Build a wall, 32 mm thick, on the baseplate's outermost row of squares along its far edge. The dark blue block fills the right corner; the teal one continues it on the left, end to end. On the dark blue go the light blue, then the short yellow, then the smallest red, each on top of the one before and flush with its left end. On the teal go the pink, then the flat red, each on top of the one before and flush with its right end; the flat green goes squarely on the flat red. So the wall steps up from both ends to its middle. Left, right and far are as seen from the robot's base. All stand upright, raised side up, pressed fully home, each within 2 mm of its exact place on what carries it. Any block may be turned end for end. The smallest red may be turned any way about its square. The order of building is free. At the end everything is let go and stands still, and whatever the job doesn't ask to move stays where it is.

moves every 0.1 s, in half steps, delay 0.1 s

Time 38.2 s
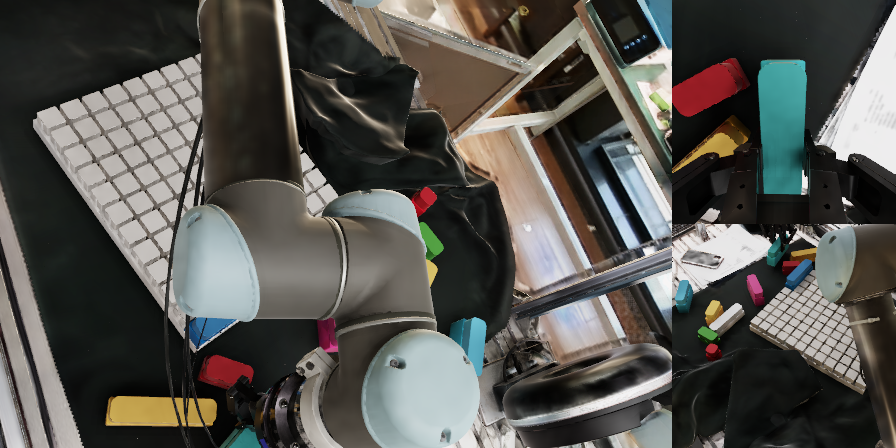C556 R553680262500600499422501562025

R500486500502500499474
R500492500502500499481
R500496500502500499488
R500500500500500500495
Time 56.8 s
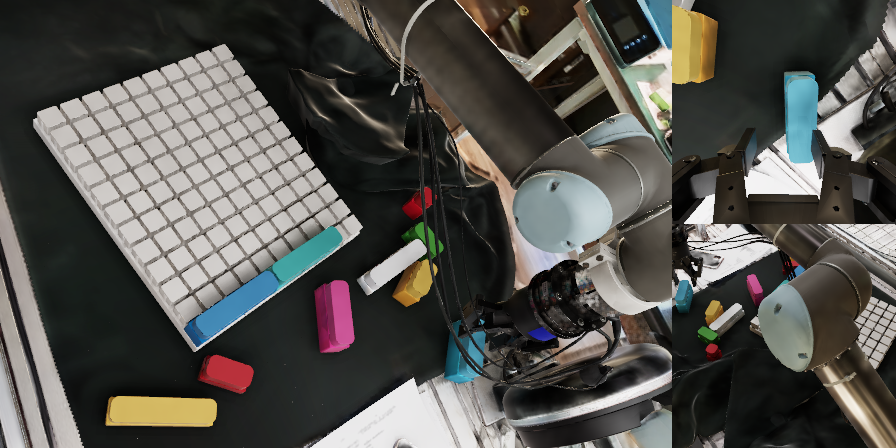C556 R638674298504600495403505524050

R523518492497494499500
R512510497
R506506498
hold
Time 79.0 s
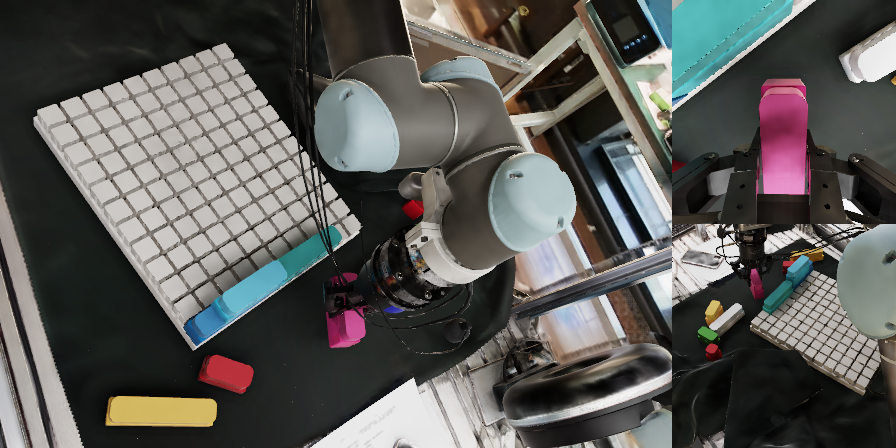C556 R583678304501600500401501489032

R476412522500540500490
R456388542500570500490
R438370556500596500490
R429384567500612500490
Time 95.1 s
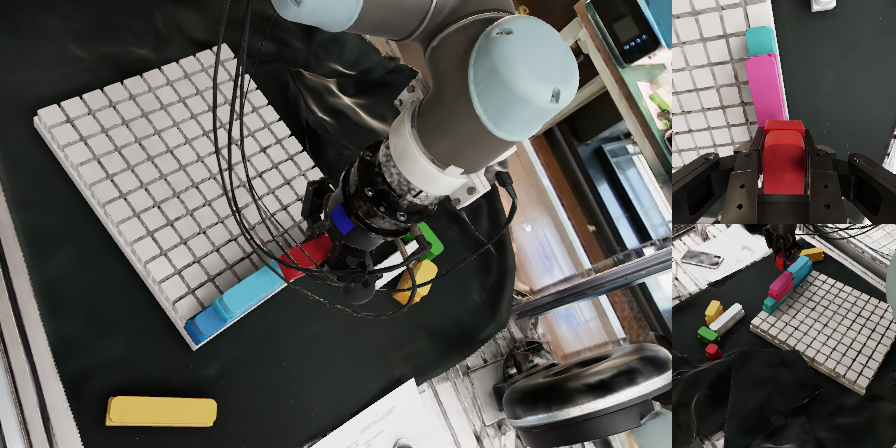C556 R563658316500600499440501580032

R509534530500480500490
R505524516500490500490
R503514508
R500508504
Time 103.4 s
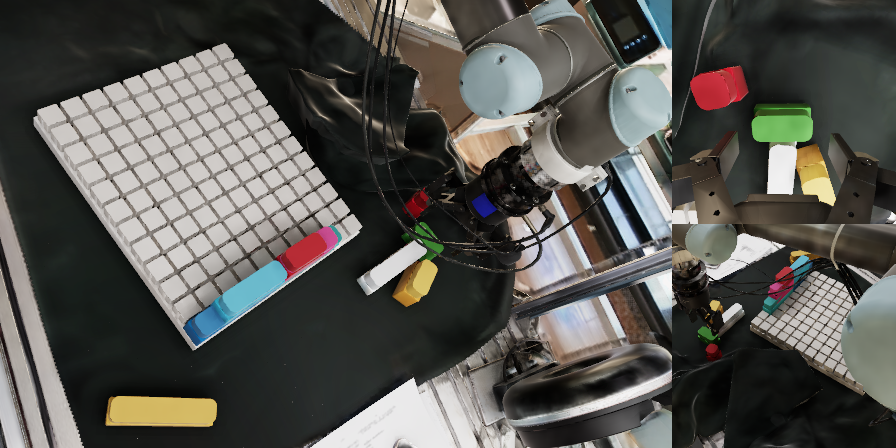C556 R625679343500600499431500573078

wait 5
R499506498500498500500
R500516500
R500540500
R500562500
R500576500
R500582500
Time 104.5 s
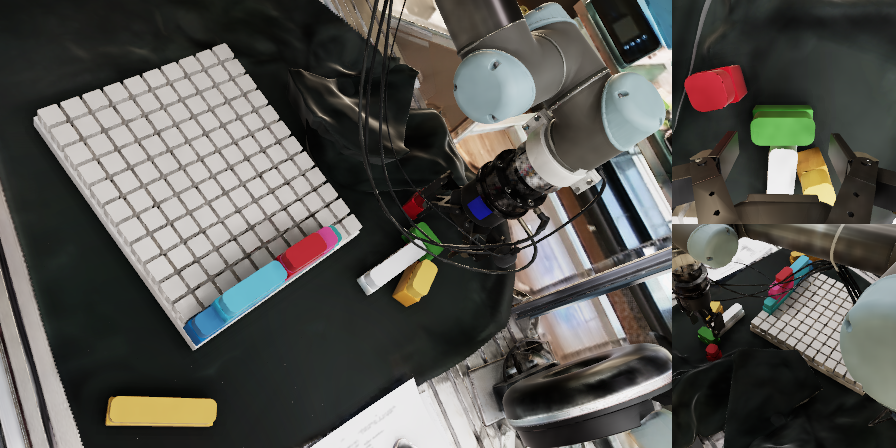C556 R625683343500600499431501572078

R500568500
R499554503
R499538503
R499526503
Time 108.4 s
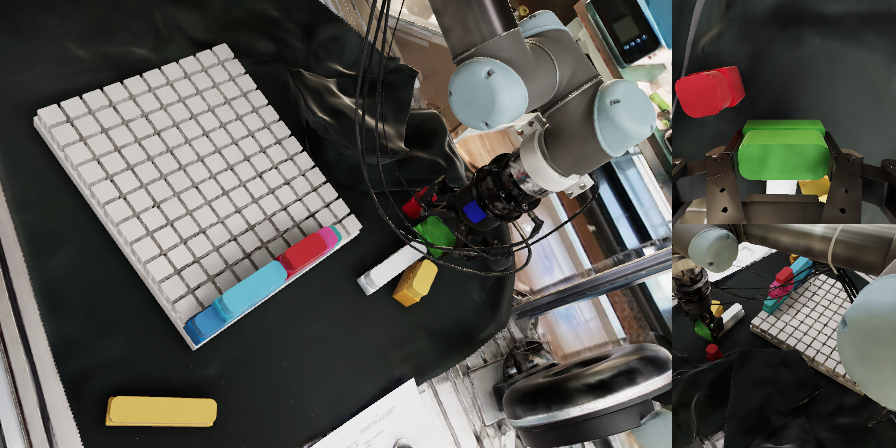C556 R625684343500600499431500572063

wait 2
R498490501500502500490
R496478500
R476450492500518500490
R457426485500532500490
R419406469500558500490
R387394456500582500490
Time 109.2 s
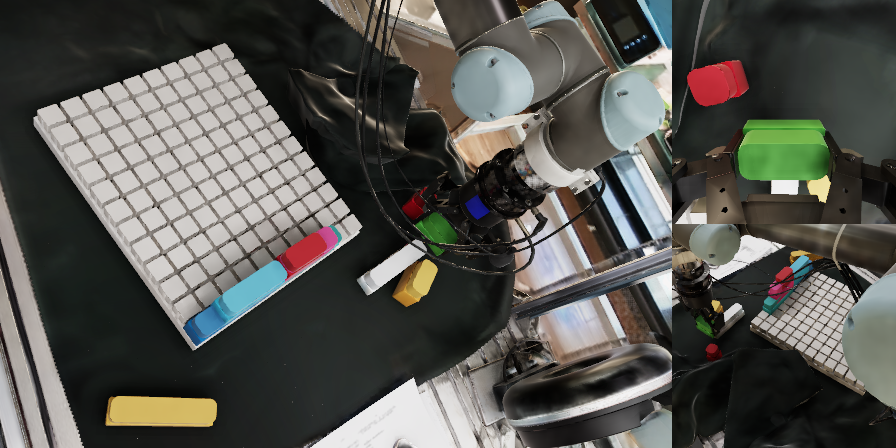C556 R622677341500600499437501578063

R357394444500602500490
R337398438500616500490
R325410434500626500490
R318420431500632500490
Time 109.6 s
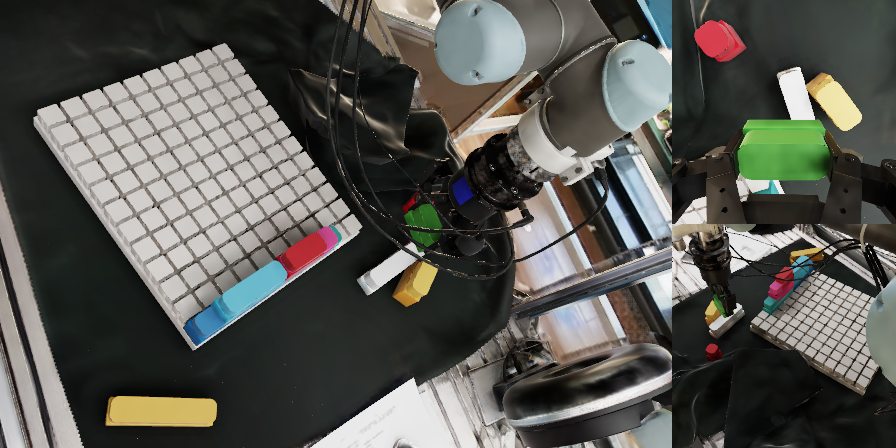C556 R605664334500600499476501597063

R313432430500634500490
R313444430500634500490
R320460434500628500490
R332474437500620500490
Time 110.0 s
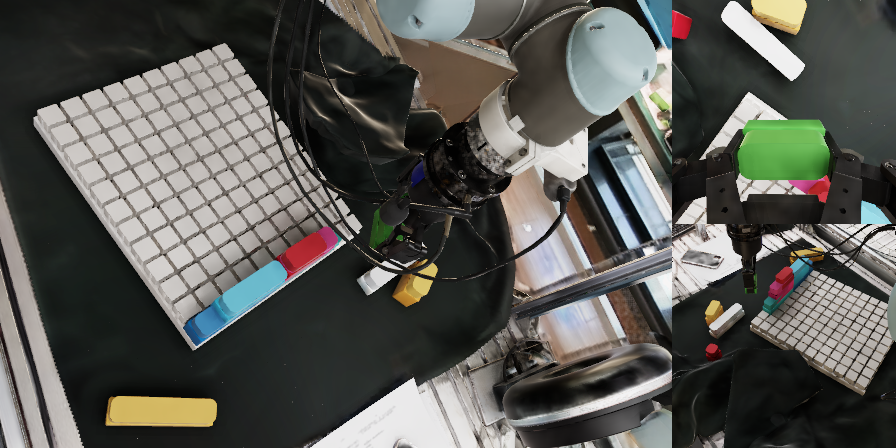C556 R580656324499600499537501593063

R355494448500602500490
R377510455500588500490
R411520469502562499490
R441524478500542500490
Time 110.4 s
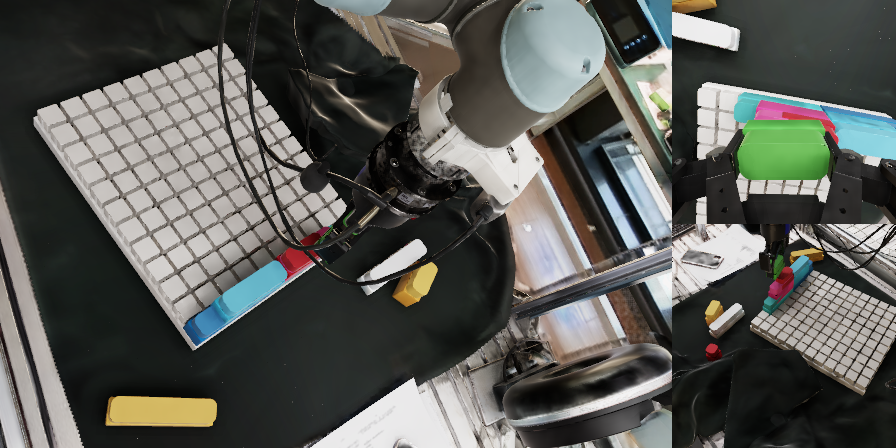C556 R565655319499600499567501574063

R466522488500524500490
R482518495500514500490
R491512496500508500490
R494508499
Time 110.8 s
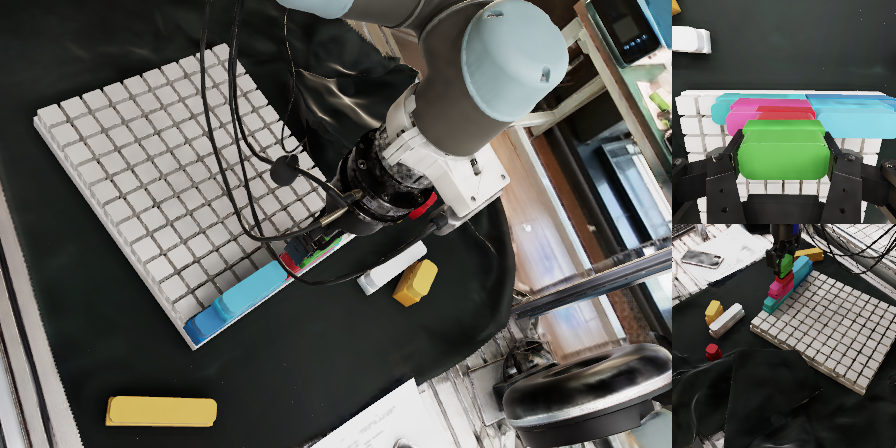C556 R561658318499600499574501567063

R497504499
hold
hold
hold
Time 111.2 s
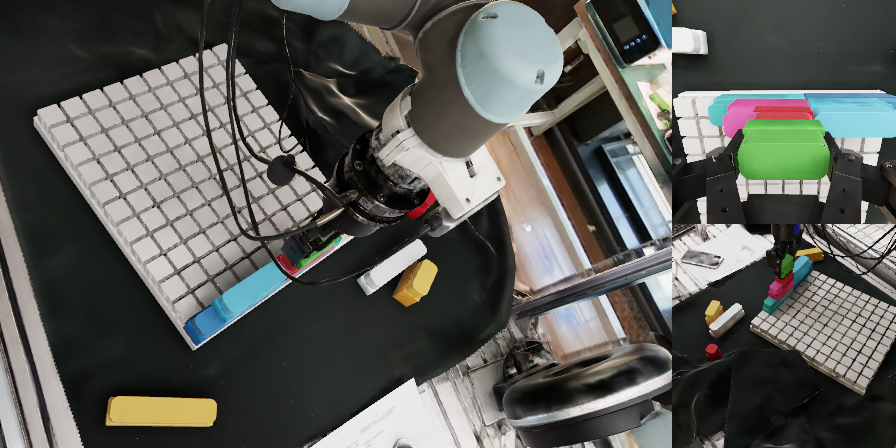C556 R561658318499600499575501566063

R501504502
R501506502
R501508502
R501508502
R500512500
R500514500
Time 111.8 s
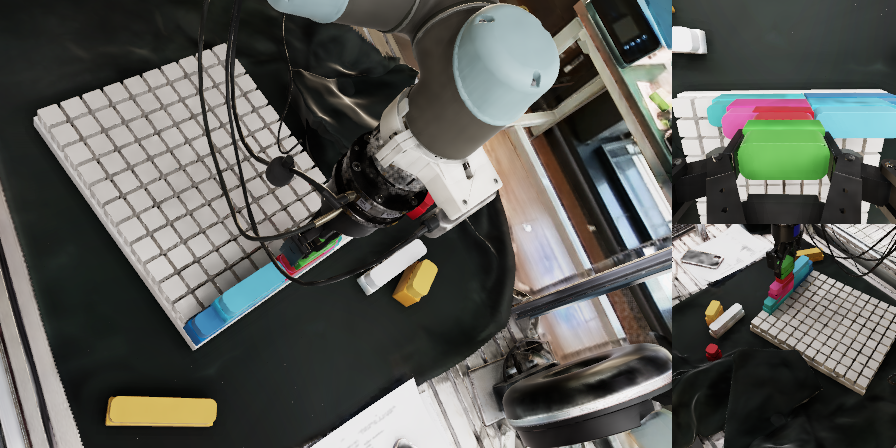C556 R561659318499600500575501566063

R500514500
R500516500
R500514500
R500512500
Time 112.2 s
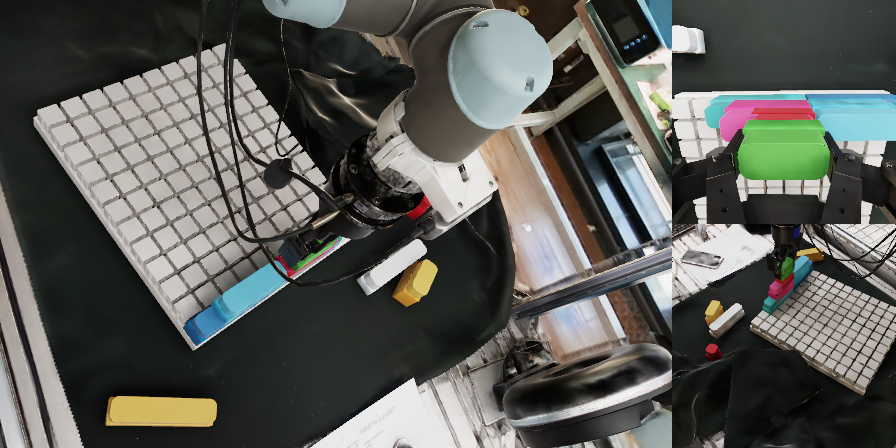C556 R561661318499600499575501566063

R500510500
R500506500
R500504500
hold
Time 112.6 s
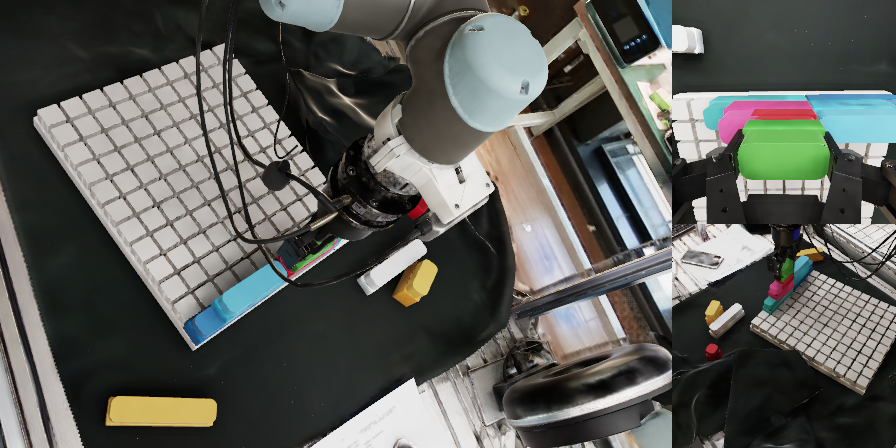C556 R561662318499600499575501566063

hold
R500508500
R500512500
R500516500
R500518500
R500518500
R500514500
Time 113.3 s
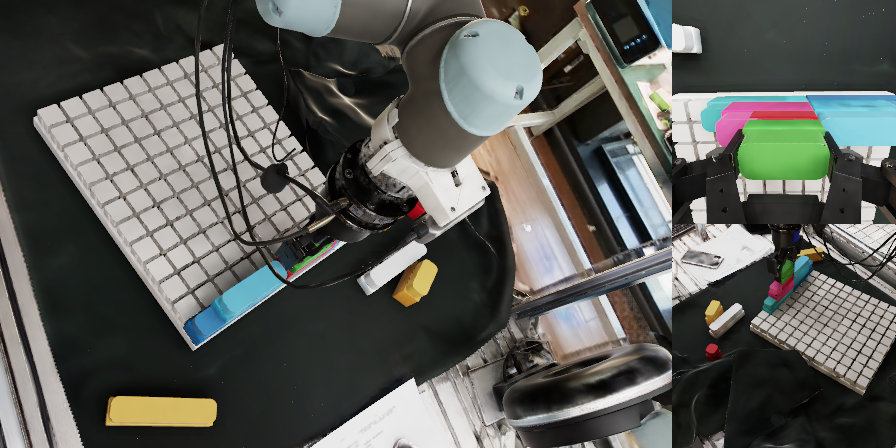C556 R561663318499600499575501566063

R500512500
R500510500
R500508500
R500508500
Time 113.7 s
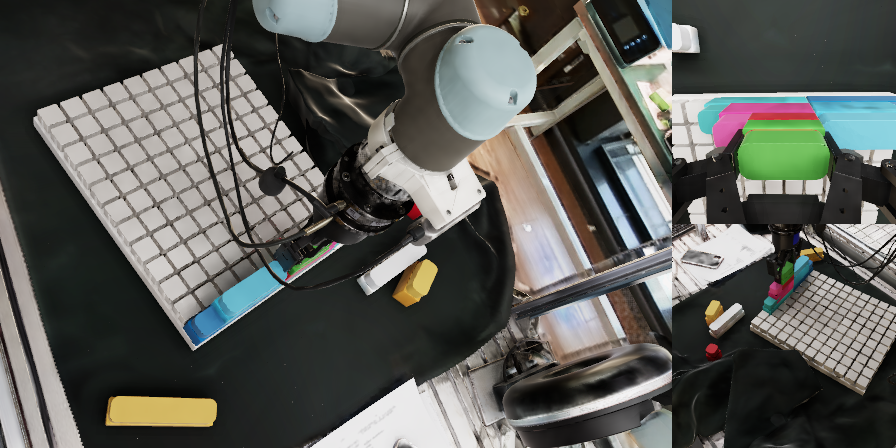C556 R561665318499600499575501566063

R500506500
R500506500
R500506500
R500506500
R500506500
R500506500
R500506500
R500506500
R498506501
R498506501
R498506501
R498506501
R498504501
R499502503503500501514
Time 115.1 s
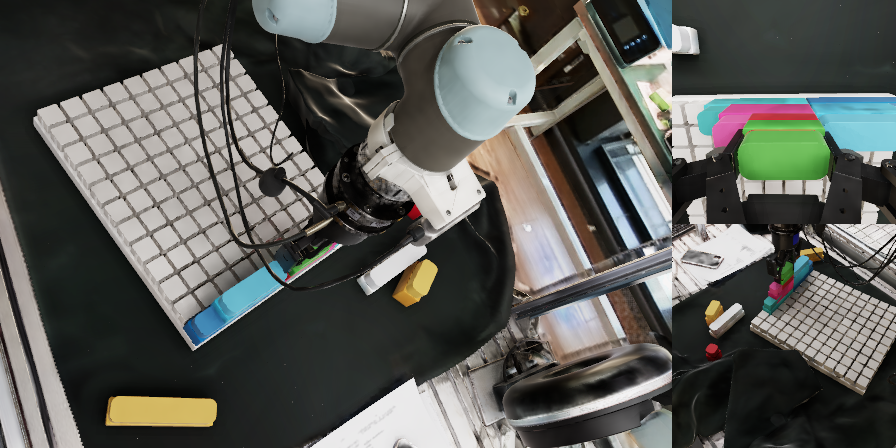C556 R561665318499600499575501566063

R499500503503500501514
R499498503503500501514
R498496501503500501514
R500486500500500500510
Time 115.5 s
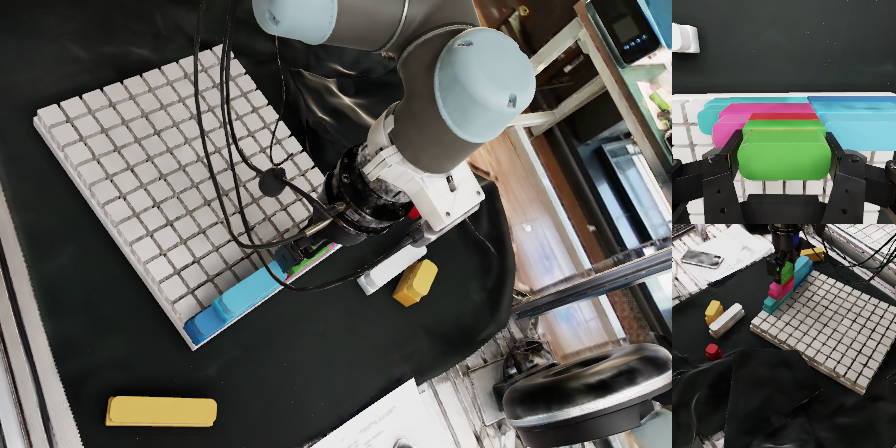C556 R561665318499600500575501566077

R501476497
R500462500
R500450500
R500444500
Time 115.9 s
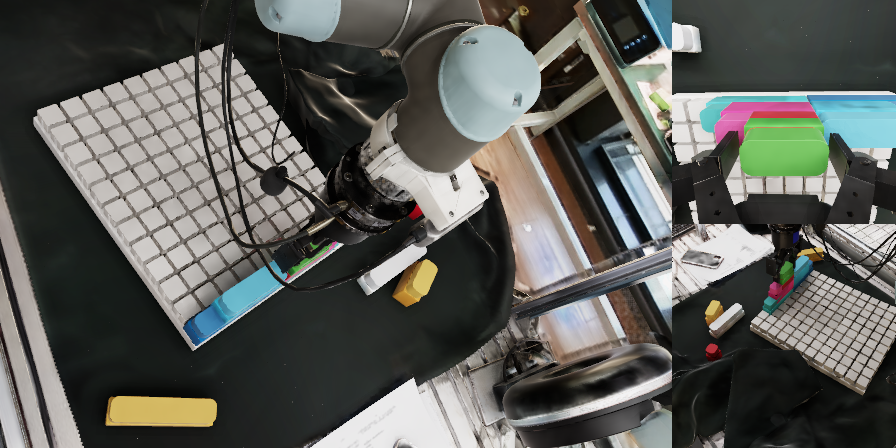C556 R561662318499600500575501566077

R500442500
R500452500
R500462500
R500474500
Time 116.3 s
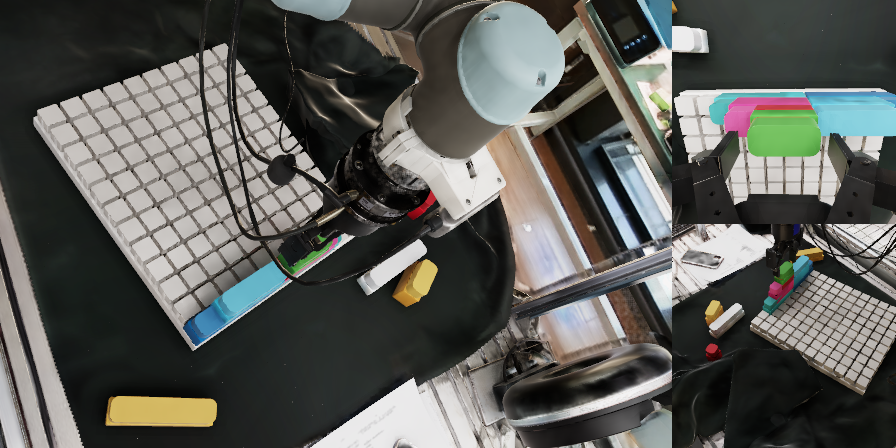C556 R561657318499600500575501566077

R500484500
R500488500
R500492500
R500494500
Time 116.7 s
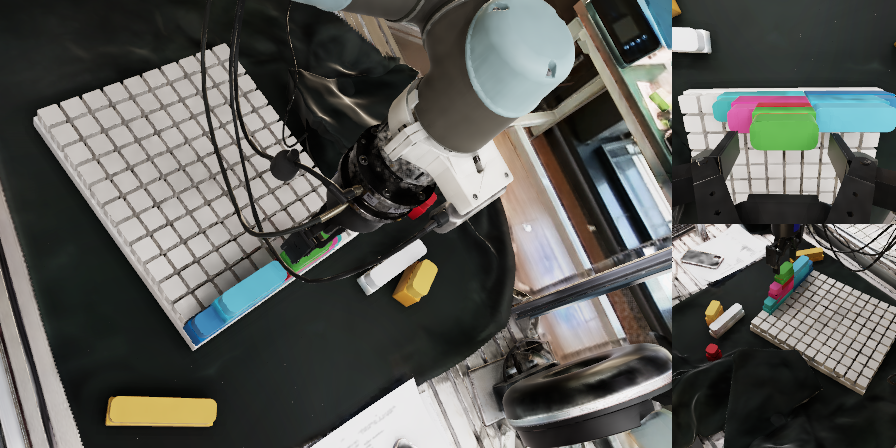C556 R561655318499600500575501566077

R500496500
hold
hold
hold
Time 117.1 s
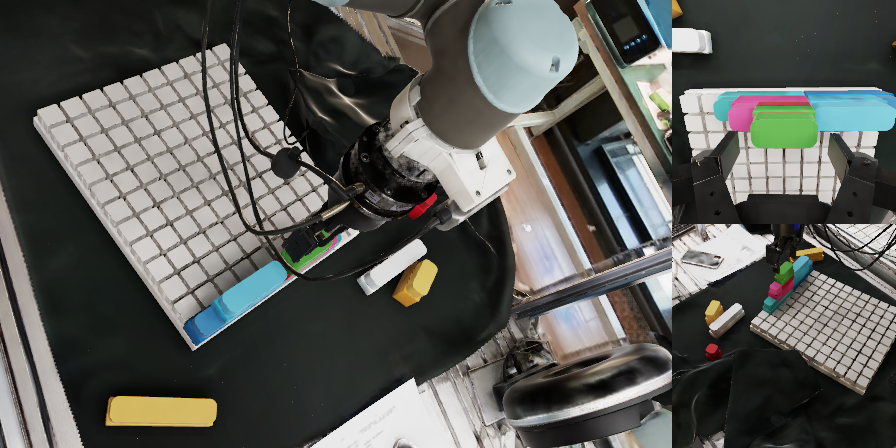C556 R561654318499600500575501566077

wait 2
R504492500500496500464
R509482499500492500464
R530478502500472500464
R551476505500452500490
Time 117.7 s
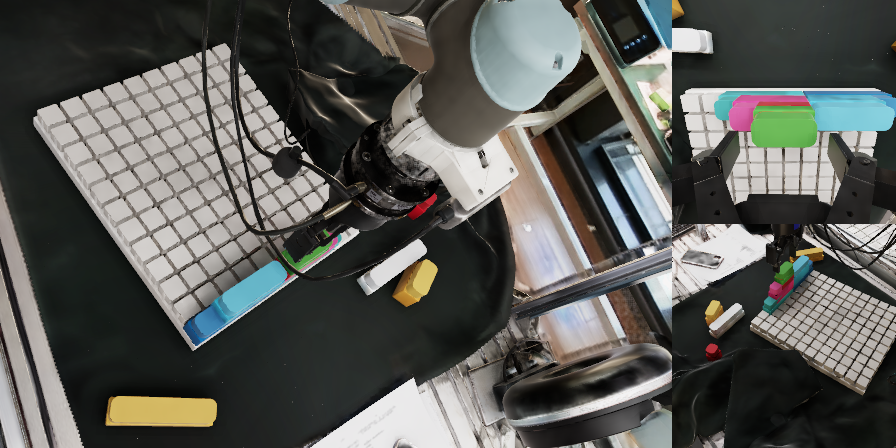C556 R562653318499600499574501568061

R579488509500426500479
R602498511500406500494
R619512512500390500500
R631524512501380502500
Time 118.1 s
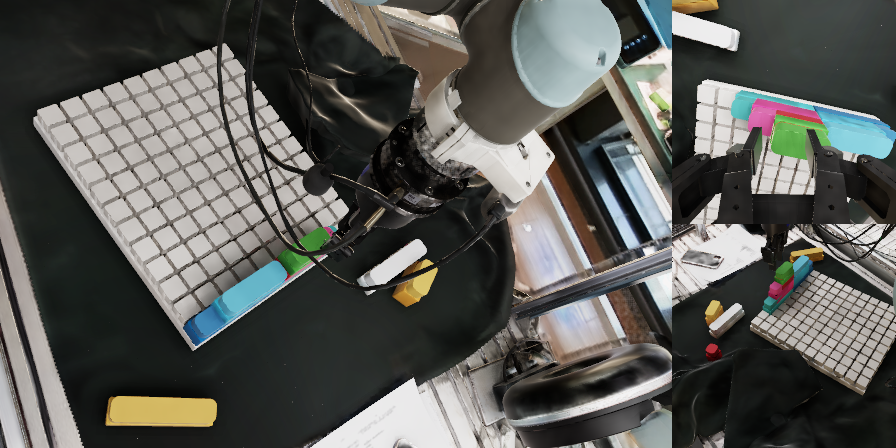C556 R571651319500600499549501587040

R636534513501374502500
R639544513501372502500
R639552513501370502500
R640558515500370500500
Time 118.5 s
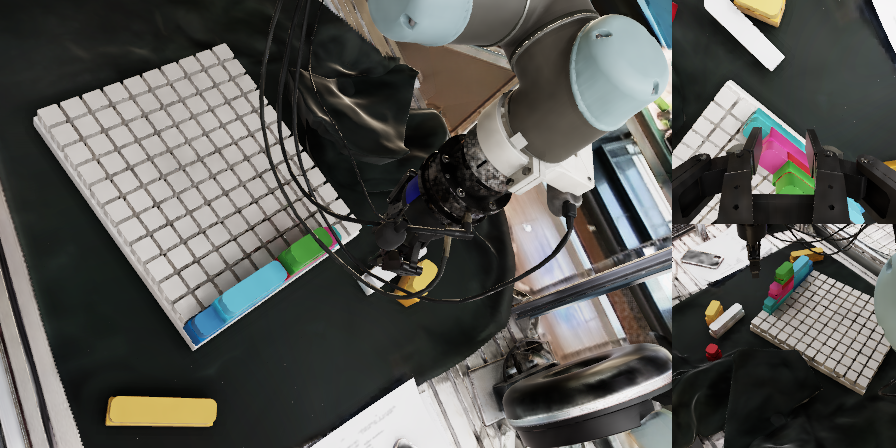C556 R587655320500600499498501600040

R639564513500370500500
R639570513500370500500
R630574514500378500500
R622578512500386500500
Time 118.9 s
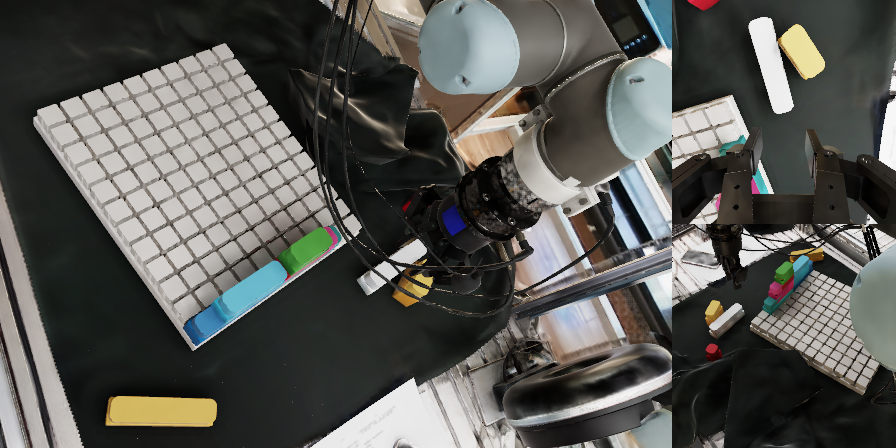C556 R604662321500600499446501584040

R604580510500406500500
R586580509501420502500
R561568506501444502500
R541558505501462502500
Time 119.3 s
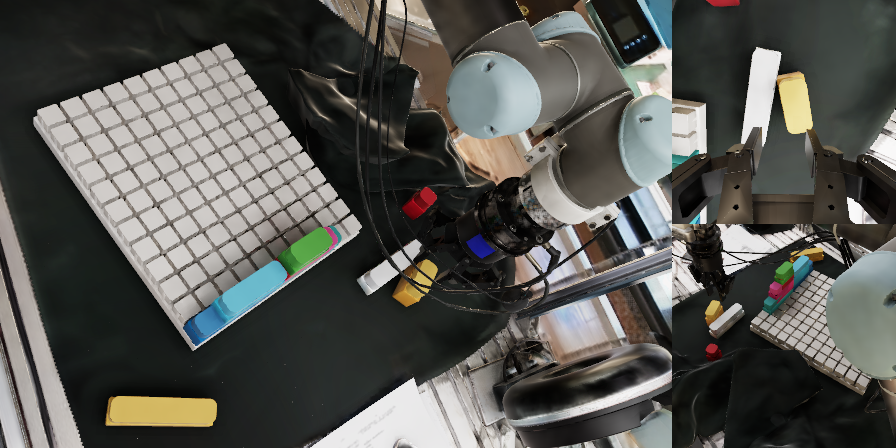C556 R616671322501600499418501558040

R525540503500478500500
R513526501500490500500
R507518503
R504512502
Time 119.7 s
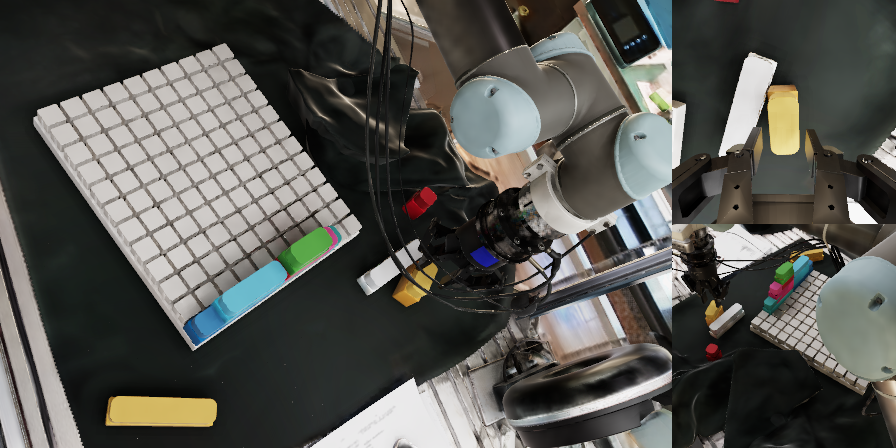C556 R619675322501600499414501550040

R501510502
R501508502
R501508502
R501506502
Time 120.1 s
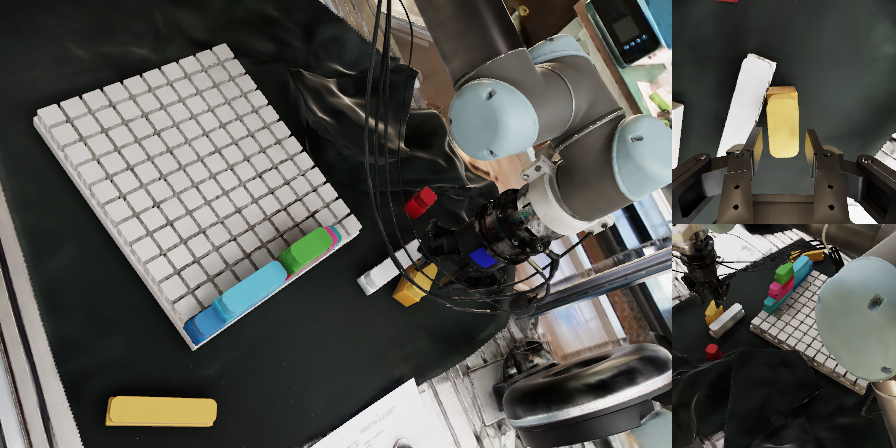C556 R619676323501600499414501550040

hold
hold
hold
hold
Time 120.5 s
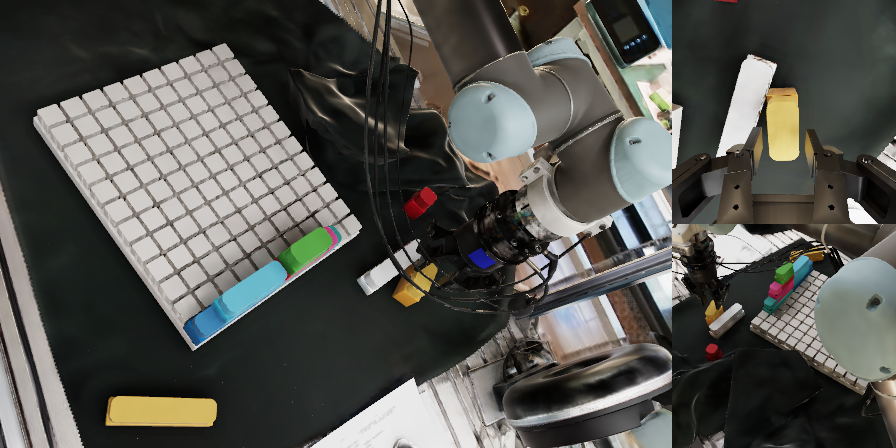C556 R619677323500600499414501550040

hold
R500504500
R500512500500498500500
R500526500
R500540500
R500540500
R500534500
R500524500
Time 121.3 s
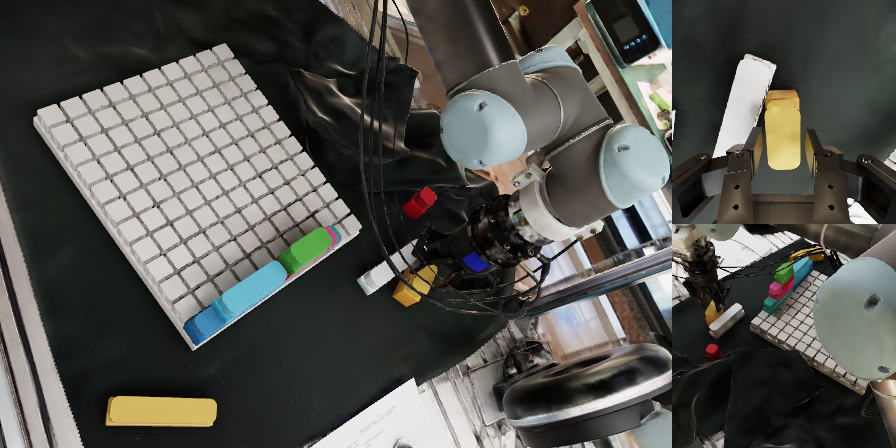C556 R619681323500600499413501550040

R500516500
R500510500
R500506500
hold
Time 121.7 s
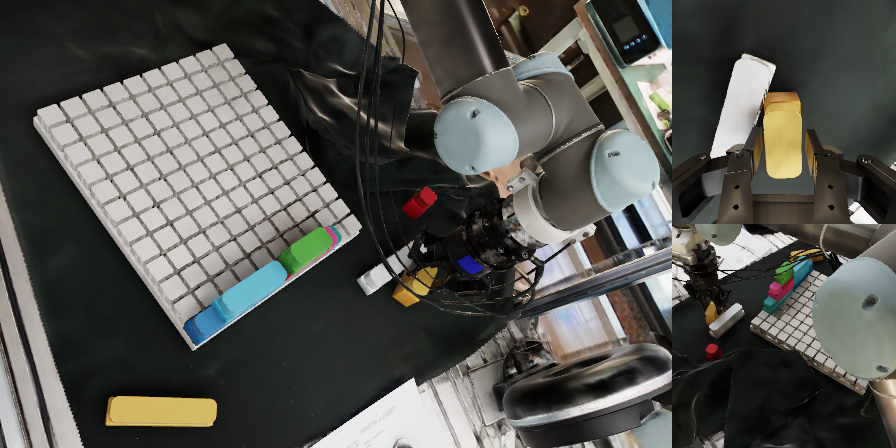C556 R619683323500600499413501550040

hold
hold
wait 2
R500500500500500500460
R500498500500500500460
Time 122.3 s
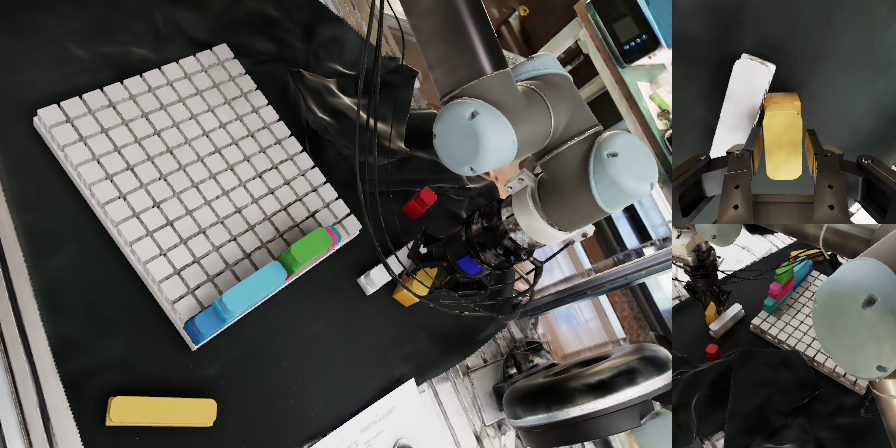C556 R619683323500600499413501549040

R500498500500500500460
hold
R500498500500500500474
R500498500500502500477
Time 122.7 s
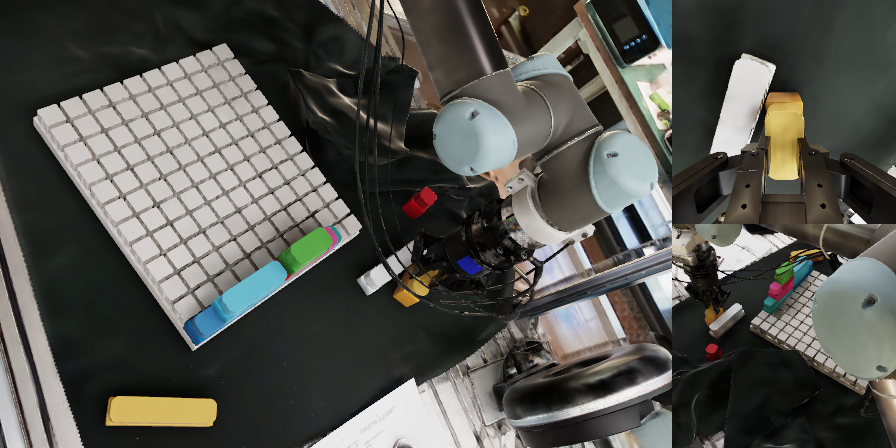C556 R619683323500600499413501549022

R500490500500502500477
R500480500500502500477
R500462500
R500446500
R499446498
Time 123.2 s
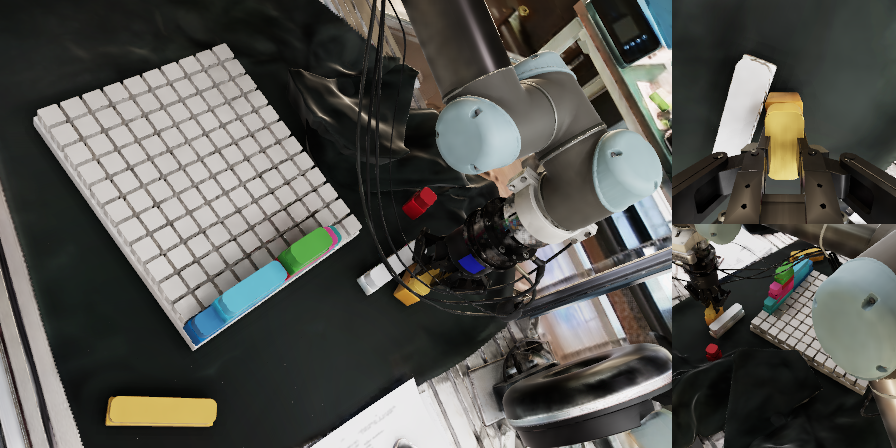C556 R619681323500600500413500550022

R501450497
R501464497
R501474497
R500482500
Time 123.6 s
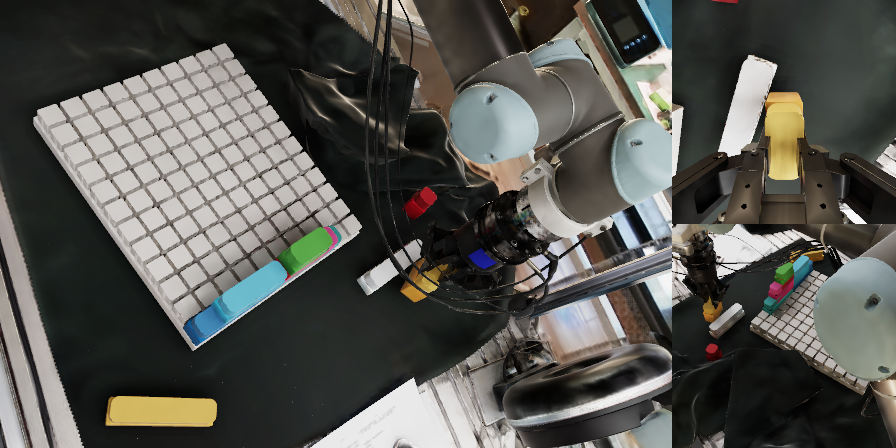C556 R619676323500600500413500550022

R500488500
R500490500
R500492500
R500494500
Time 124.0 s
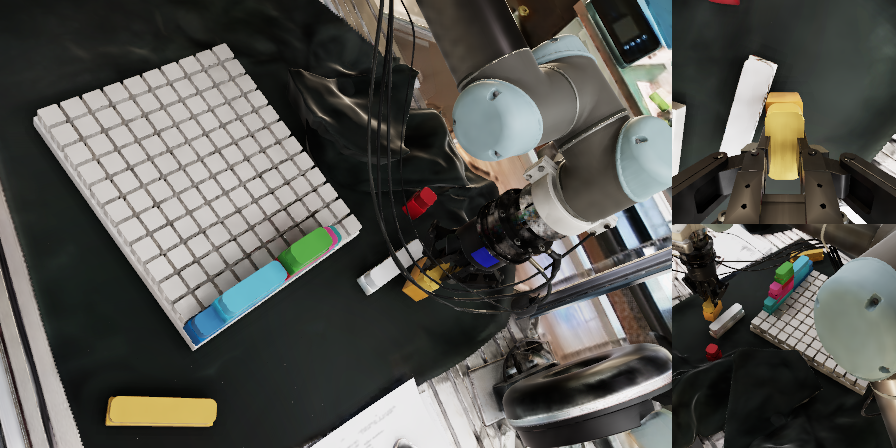C556 R619675323500600500413500550022

R499494498
hold
hold
hold
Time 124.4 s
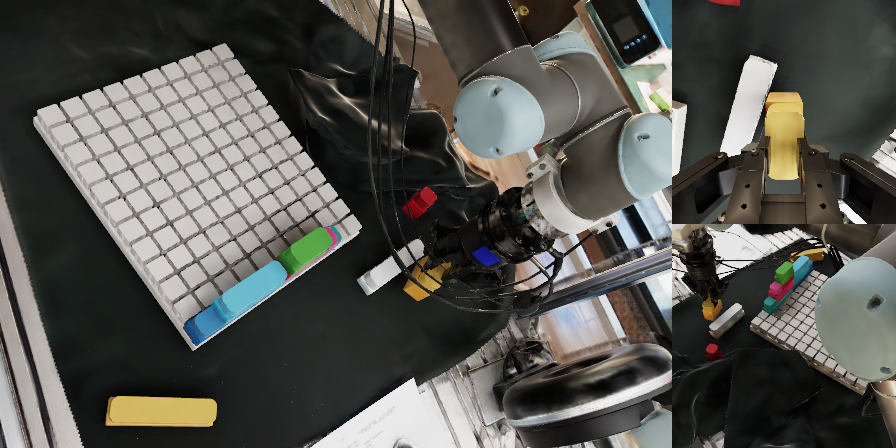C556 R619674323500600499413501550022

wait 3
R497490499
R494480499
R470458491500502500490
R447436484500506500490
R409416473500510500490
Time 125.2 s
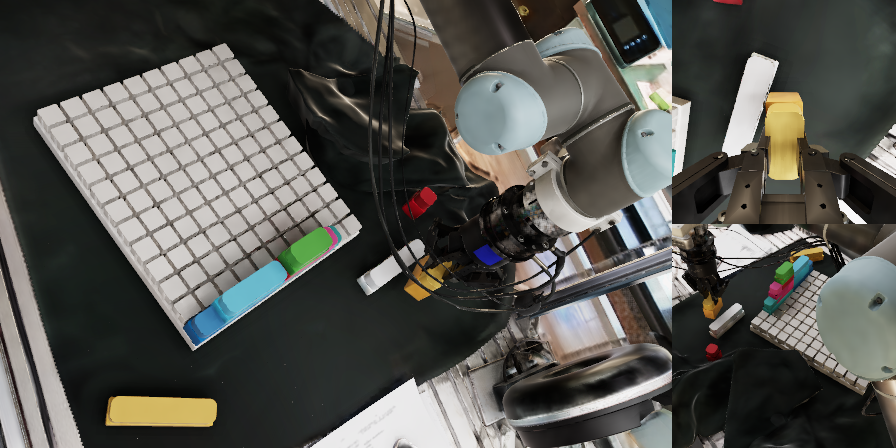C556 R617671322500600499414501551022

R378402464500514500490
R353394459500518500490
R335390453500520500490
R325392453500522500490
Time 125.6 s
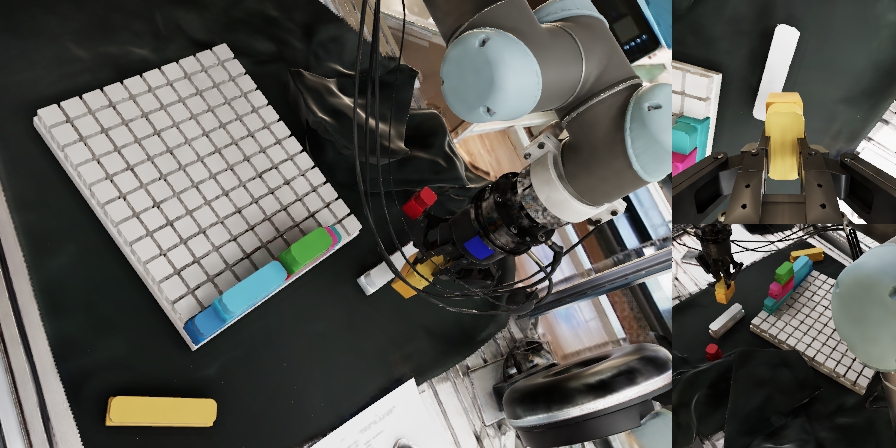C556 R602659317500600499417501556022

R320394451500522500490
R314400450500522500490
R311404450500522500490
R310416451500522500490
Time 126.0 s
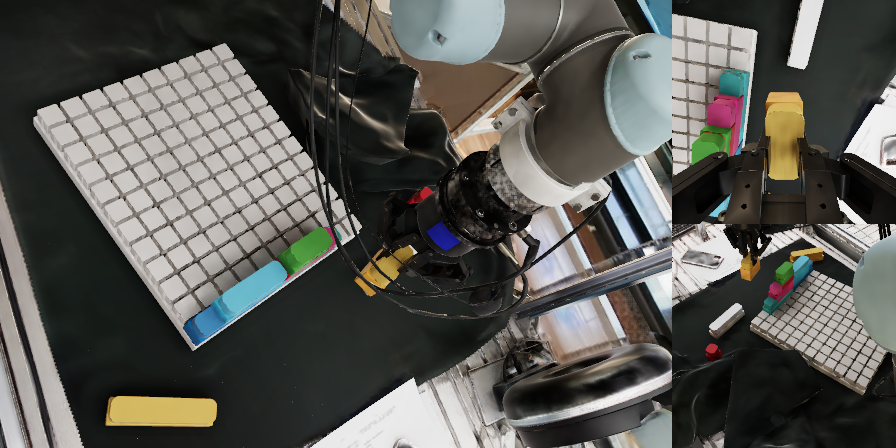C556 R580647311500600499423501563022

R311426452500524500490
R325452460500522500490
R341476466500522500490
R378520480500518500490
